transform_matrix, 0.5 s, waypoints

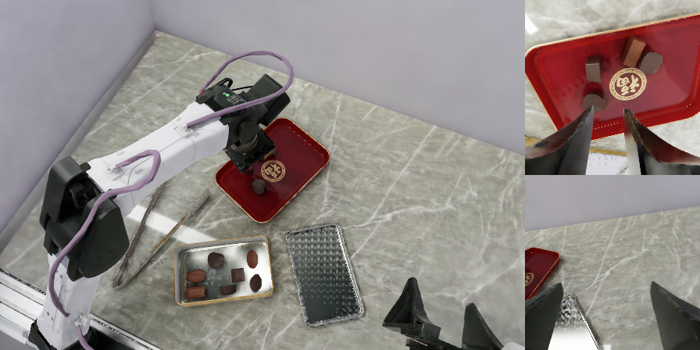R 308 -219 232, 100 5 0, 5 -98 -18, 89. L 462 156 84, 27 18 -95, 86 -49 15, 33. Camera 167 -7 773, 36 17 -92, 41 -91 -1
right matrix: 0.010 0.046 0.999 0.308 -0.177 -0.983 0.047 -0.219 0.984 -0.178 -0.002 0.232; gripper: 0.089
left matrix: 0.438 0.859 0.265 0.462 0.853 -0.490 0.179 0.156 0.284 0.148 -0.947 0.084; gripper: 0.033

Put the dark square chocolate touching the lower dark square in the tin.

right matrix: 0.009 0.046 0.999 0.308 -0.178 -0.983 0.047 -0.219 0.984 -0.178 -0.001 0.233
left matrix: 0.311 0.931 0.192 0.471 0.888 -0.357 0.290 0.178 0.339 0.080 -0.938 0.056
